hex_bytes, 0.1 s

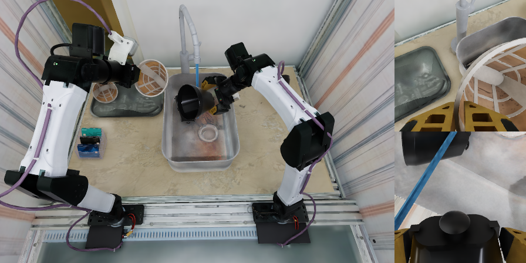R 35 611 479, -66 75 6, 31 34 -89, 76. L -200 481 487, 34 69 64, 90 -3 -44, 2. Camera 849, -1 87 49, 100 1 0

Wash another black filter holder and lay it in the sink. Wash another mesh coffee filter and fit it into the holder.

7778958B47A57097DBA0C7F28028077FB7F37F8FFF
